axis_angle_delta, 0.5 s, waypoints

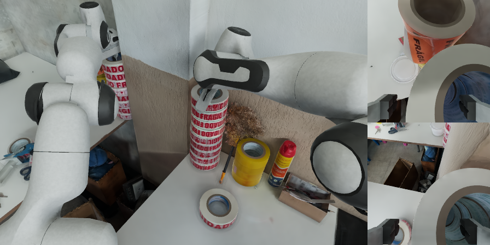R 563 99 362, 4 29 -96, 99 -14 0, 76. L 765 610 351, 24 12 -96, 81 -57 14, 78. Camera -126 -6 873, 73 19 -66, 26 -97 0

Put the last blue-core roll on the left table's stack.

right position: -2.2 -3.4 7.4; rotation: -0.30 0.66 0.69 0.6; gripper: 7.8
left position: -4.7 2.1 6.4; rotation: 0.94 0.33 0.11 0.5; gripper: 7.8
